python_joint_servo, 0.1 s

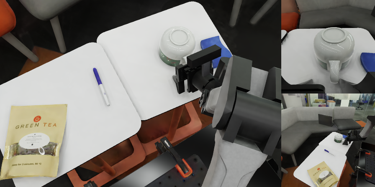R joints -51 146 66 42 -41 -24, 376 -317 13, 88 -6 -47, -9 -99 -5, 69. Camera 150 -1 750, 31 -20 -93, -53 -85 1
arm.servo_j([-0.898, 2.553, 1.151, 0.732, -0.709, -0.420])
arm.gripper.move(0.069)

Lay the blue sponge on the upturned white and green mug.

arm.servo_j([-1.000, 2.393, 1.047, 0.690, -0.715, -0.441])
arm.gripper.move(0.074)
